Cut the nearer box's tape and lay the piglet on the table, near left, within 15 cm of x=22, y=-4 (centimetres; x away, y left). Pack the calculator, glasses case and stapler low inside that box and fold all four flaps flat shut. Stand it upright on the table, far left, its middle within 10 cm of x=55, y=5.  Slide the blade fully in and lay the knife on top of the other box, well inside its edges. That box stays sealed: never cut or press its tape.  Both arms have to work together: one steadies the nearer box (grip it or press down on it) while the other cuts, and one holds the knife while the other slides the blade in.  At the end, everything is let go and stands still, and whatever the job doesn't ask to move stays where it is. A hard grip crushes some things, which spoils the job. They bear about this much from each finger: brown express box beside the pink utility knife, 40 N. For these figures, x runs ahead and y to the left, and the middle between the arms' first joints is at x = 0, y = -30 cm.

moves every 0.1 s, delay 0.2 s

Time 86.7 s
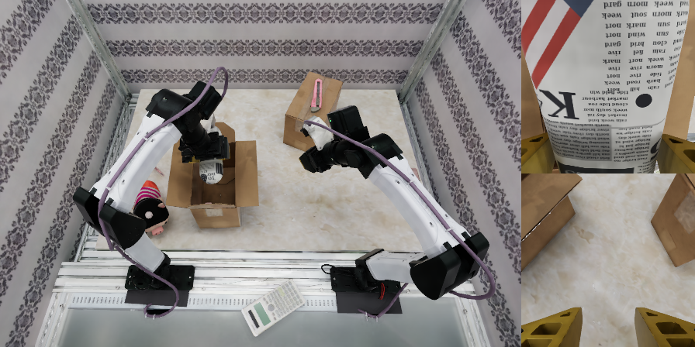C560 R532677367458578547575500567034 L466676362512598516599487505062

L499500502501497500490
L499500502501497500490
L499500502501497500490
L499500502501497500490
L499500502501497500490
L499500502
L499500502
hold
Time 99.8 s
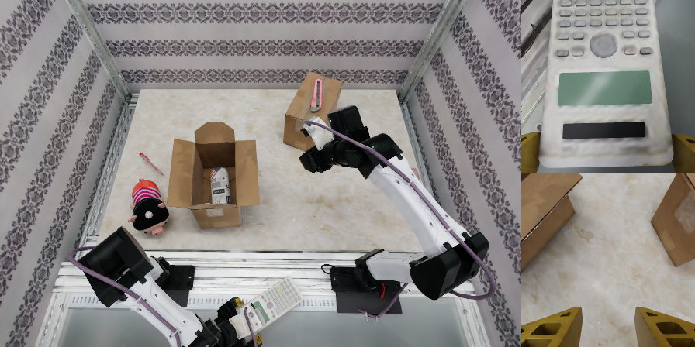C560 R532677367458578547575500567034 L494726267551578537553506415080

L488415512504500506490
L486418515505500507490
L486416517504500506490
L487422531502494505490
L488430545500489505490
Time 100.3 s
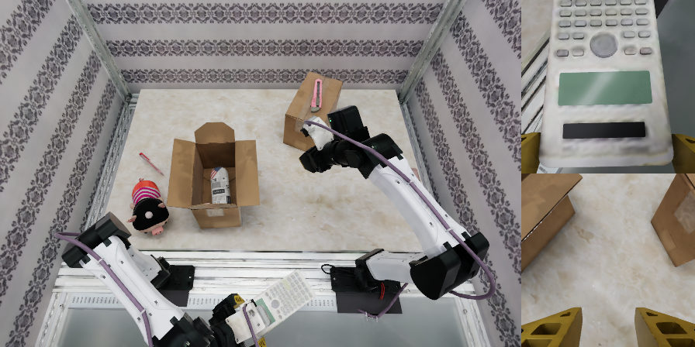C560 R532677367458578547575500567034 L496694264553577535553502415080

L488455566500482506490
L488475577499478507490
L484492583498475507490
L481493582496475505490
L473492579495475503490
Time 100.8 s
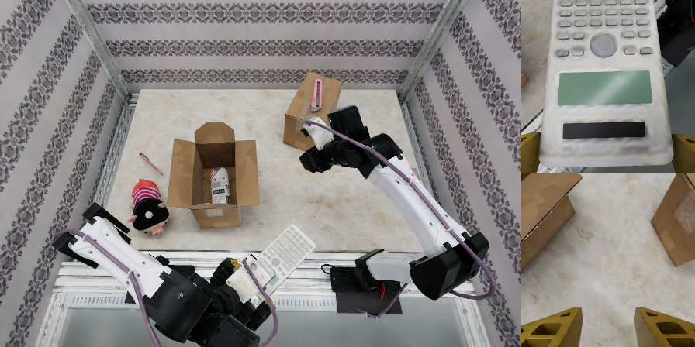C560 R532677367458578547575500567034 L498673288540579547575501434080

L467494576496475503490
L458497571495475504490
L453500567495476504490
L447502562494476503490
L445501558494477502490
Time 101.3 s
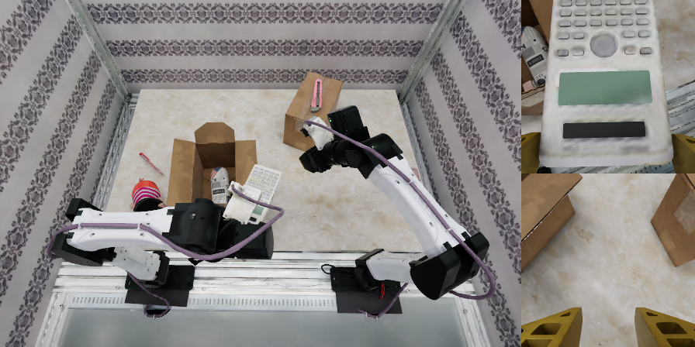C560 R532677367458578547575500567034 L489671322516582555596500472080

L450510548491481501490
L456520540487485500490
L473528523476495499490
L492529512467503494490
L507527509465507491490
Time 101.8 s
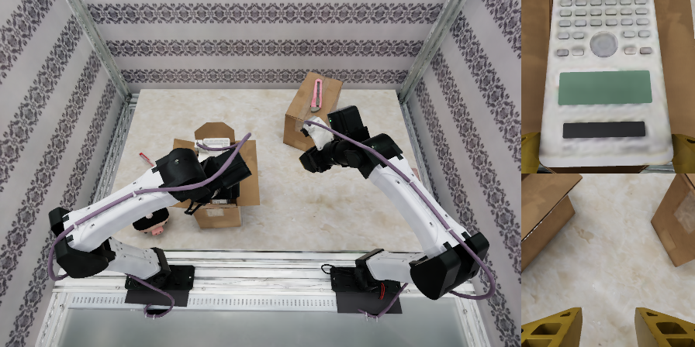C560 R532677367458578547575500567034 L466676345492588546600505508080

L513523511465508489490
L511522512471507489490
L508523512476505489490
L504528502482504494490
L503530496488503497490
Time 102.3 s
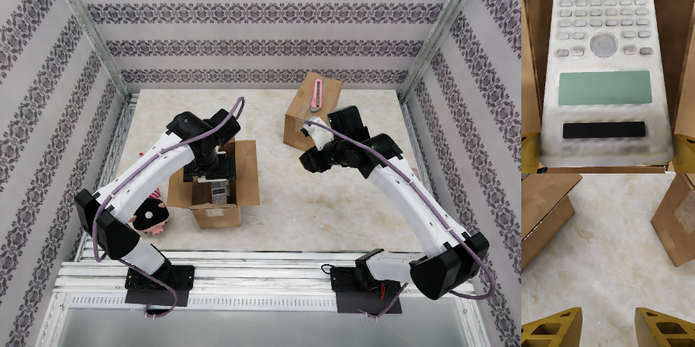C560 R532677367458578547575500567034 L466687353496599512599503510080

L503520493493503497490
L504513494495502496490
L506504498498502495490
L506503499498502495490
L505503498498502495490
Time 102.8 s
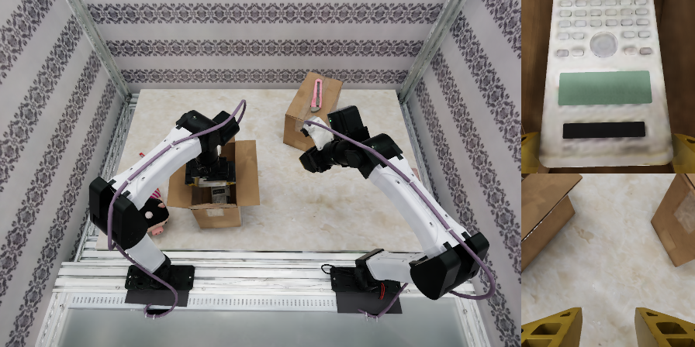C560 R532677367458578547575500567034 L465695353495600500599505509080

L505503497497502495490
L505503497497502495490
L505503497497502495490
L504503497497502495490
L504503497497502496490
L504503497497502496490
L504503497497502496490
L504503497497502496490
L504503497497502496490
L503503497498501496490
L502502498499501497490
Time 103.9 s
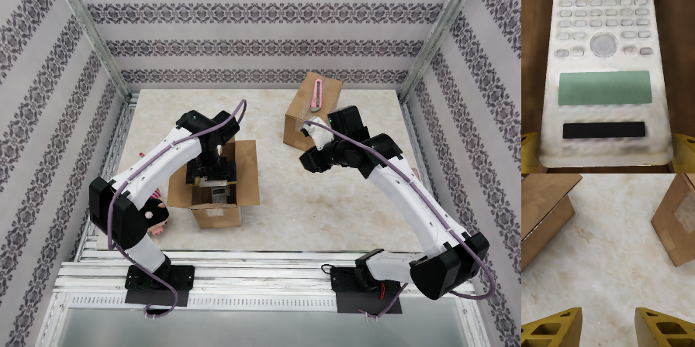C560 R532677367458578547575500567034 L466695353496600500600504508080

hold
hold
hold
hold
hold
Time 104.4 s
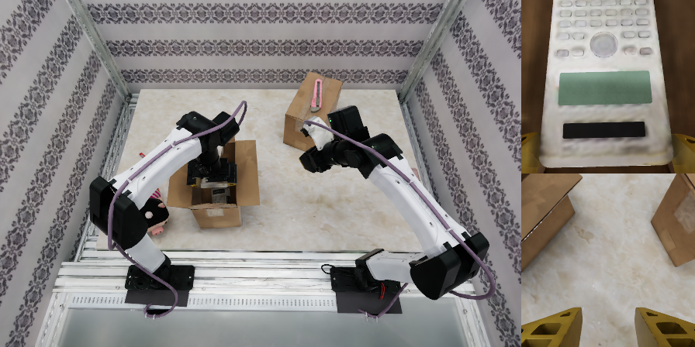C560 R532677367458578547575500567034 L466696353498600498600502507080

L499498500
L500498500
L500498500
L500498500
L500498500
L500498499
L500498499
L500498499
L500498499
L500500499
L500503499
L500506499
L500506500
L501506501
L502506501
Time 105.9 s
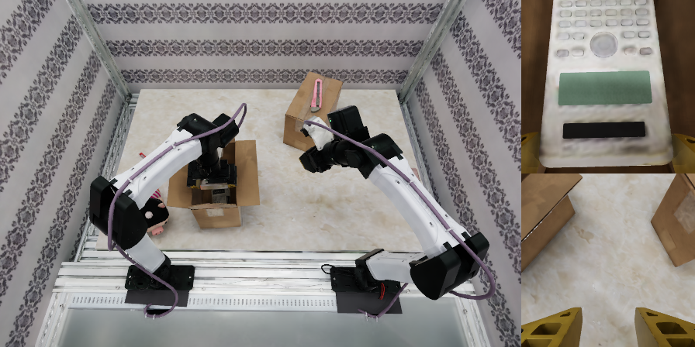C560 R532677367458578547575500567034 L466699353497600497600503507080

L502506501
L501507501
L501508500
L500500500
L500500500
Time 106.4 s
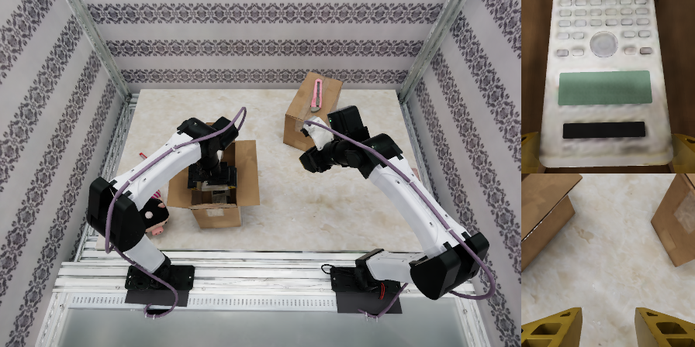C560 R532677367458578547575500567034 L466701353499600499600501507080

hold
hold
L500500500500500500514
L500500500500500500506
hold
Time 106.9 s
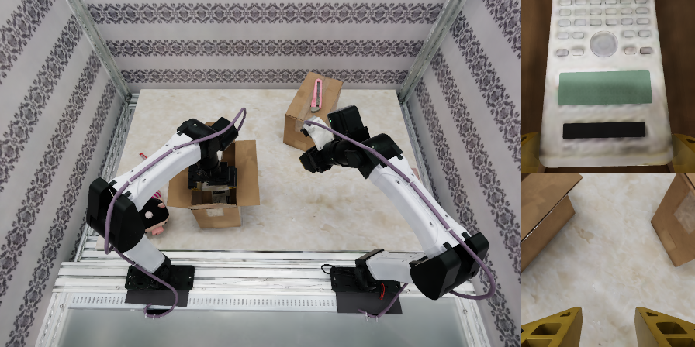C560 R532677367458578547575500567034 L466701353499600500600501507081

hold
hold
hold
hold
L497501496497500502500
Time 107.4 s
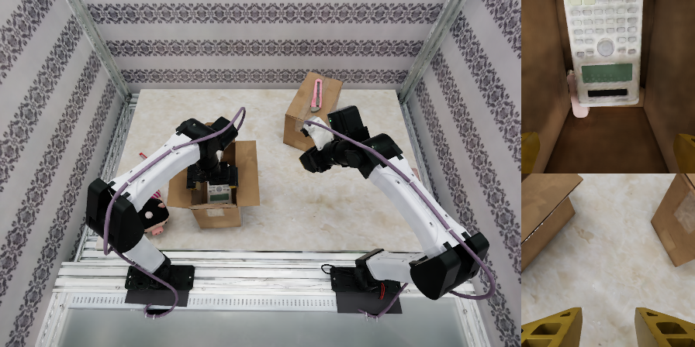C560 R532677367458578547575500567034 L466700353500600501600500507086

L495501492496500503500
L495481493496501503500
L495461493496502503500
L499443502506509498500
L500438508514516493500
L496456517513532497500
L493468528512545501500
L495479539513553502500
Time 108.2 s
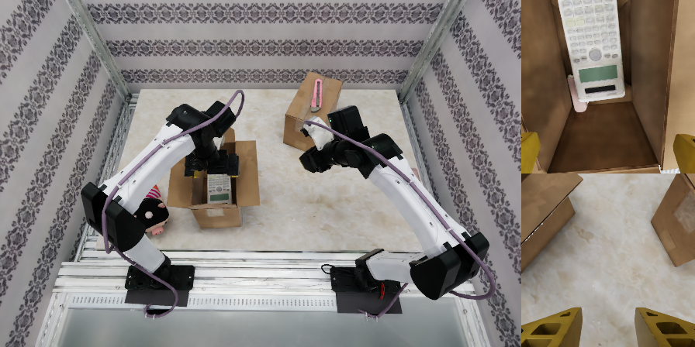C560 R532677367458578547575500567034 L468686356505599509600495496086

L499491546513558503500
L502498548516560501500
L506495551520561497500
R501502498 L508491552523561493504
R502503496498500499500 L509490552524562492500
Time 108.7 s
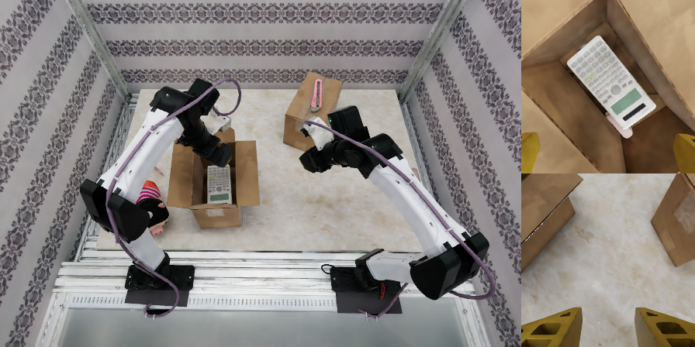C560 R532677367458578547575500567034 L463681372514597518576501435086

R518504474497503498500 L510491552524561491500
R534505453495507497500 L510492550523560491500
R523502440497510497495 L508501546517552490500
R502499441498512498495 L507511542511545490500
R464503460498510499491 L506532527497528493500
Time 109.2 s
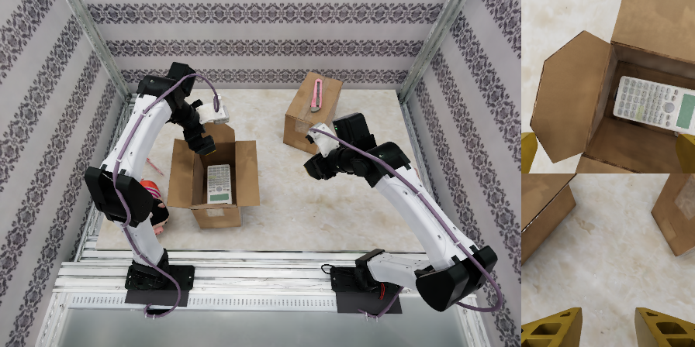C560 R538676357460578549577499564032 L460681390536591521520514403089

R445509481496511498494 L506548511484514496500
R436510491497512498491 L508535485481506497500
R431504495500513499494 L509514469483502497500
R430497489504512503491 L509487459490501496500
R431488483506511507494 L510473453495501496500
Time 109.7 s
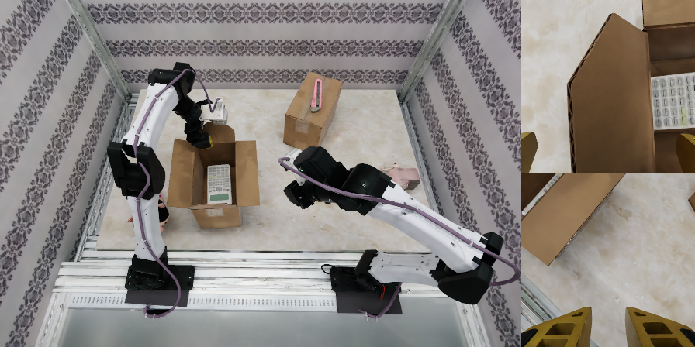C560 R514680341464583543575498566018 L460696398541591504501504400089

R432489477507510508494 L510468444495500496500
R433493473507509507500 L513472436493500496500
R432495468507508508500 L515492437487499497500
R429495466507508510500 L514509443481499498500
R436511470507505511491 L512522460483499498500
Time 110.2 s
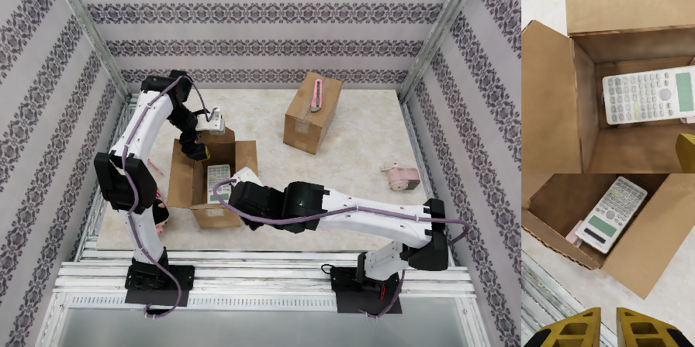C560 R488679329461579547576498565009 L460691383541591500499501400089

R444528474506503510491 L510528471487499498500
R469539499505502504500 L508517476490498499500
R487543521504501498500 L507510476489498499500
R499526539500503493500 L507488480489499498500
R502508549496504490500 L508467484491499496500
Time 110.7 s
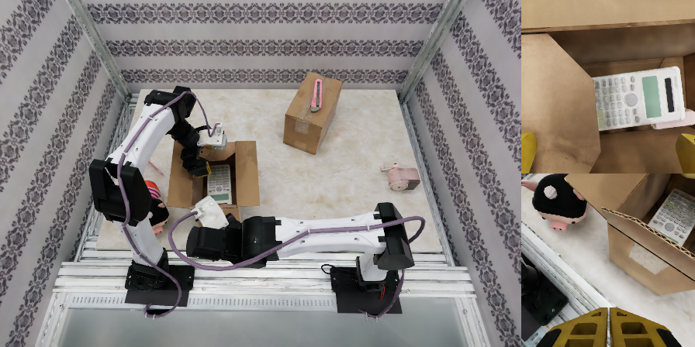C560 R468688317454573550575502566000 L461696373542591494499494400089

R497502552492506491500 L494453494496493487500
R494505551489506490500 L481447508503486478500
R494521544488506489500 L462456510506481472500
R494535537487506488500 L452455510511479470500
R498545520490503489500 L448465502517485473500
